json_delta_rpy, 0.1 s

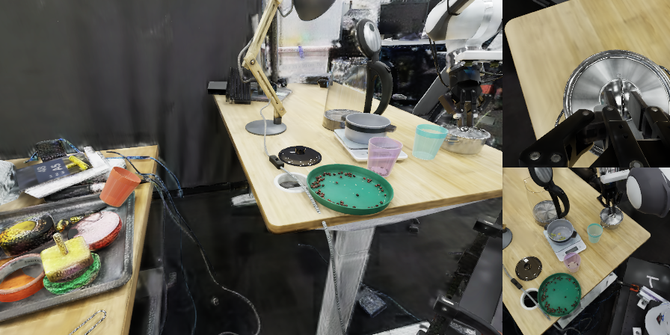R 341 -438 77, -38 49 -78, 79 62 0, 21. Camera 206 525 350, 65 -59 -49, -67 -74 -1

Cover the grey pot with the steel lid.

{"arm": {"position": {"x": 0.1, "y": -0.1, "z": 0.8}, "grip": 0.20}}
